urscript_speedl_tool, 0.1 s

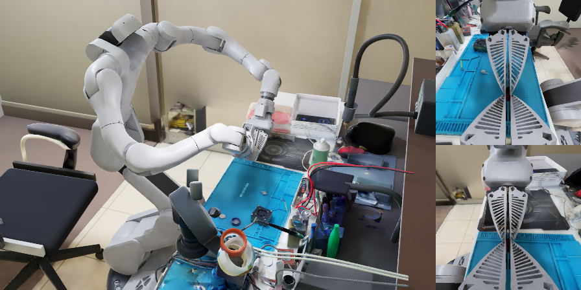R 137 1155 1603, 24 71 67, 94 1 -35, 5. L 146 1166 1629, -25 71 -66, -94 0 35, 5. Camera 1244, 0 56 83, 100 0 0

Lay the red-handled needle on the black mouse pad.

speedl(in_tool([0.000, 0.000, 0.000, 0.00, 0.00, 0.00]), a=5) # right
rq_move(250) # right
speedl(in_tool([0.004, -0.005, -0.003, 0.00, 0.00, 0.00]), a=5) # left
rq_move(250) # left
